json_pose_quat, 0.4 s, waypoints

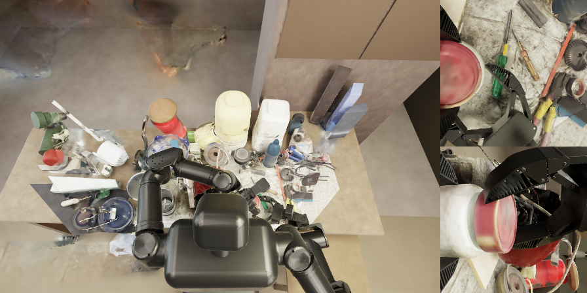R 227 -160 52, 34 93 -17, 94 -34 0, 85. L 232 -150 105, 18 -33 -92, -87 -49 0, 77. Camera -88 2 1229, 49 0 -87, -1 -100 0
{"right": {"position": [0.227, -0.160, 0.052], "rotation": [0.370, -0.626, -0.439, -0.527], "gripper": 0.085}, "left": {"position": [0.232, -0.150, 0.105], "rotation": [0.100, 0.847, -0.494, 0.167], "gripper": 0.077}}

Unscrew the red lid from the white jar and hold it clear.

{"right": {"gripper": 0.070}, "left": {"position": [0.235, -0.151, 0.164], "rotation": [0.098, 0.845, -0.497, 0.171], "gripper": 0.060}}
